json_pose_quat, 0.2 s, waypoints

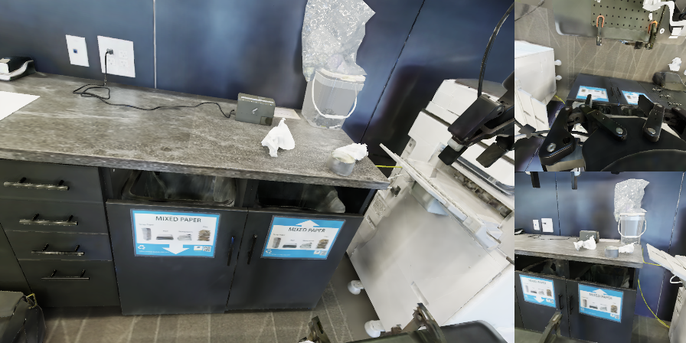R 307 -58 281, 16 6 -99, -11 99 4, 88. Camera 17 363 433, 81 -25 -53, -18 -97 19
{"arm": {"position": [0.307, -0.058, 0.281], "rotation": [0.081, -0.052, 0.995, 0.026], "gripper": 0.088}}

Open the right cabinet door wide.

{"arm": {"position": [0.317, -0.060, 0.278], "rotation": [0.085, -0.048, 0.995, 0.024], "gripper": 0.048}}
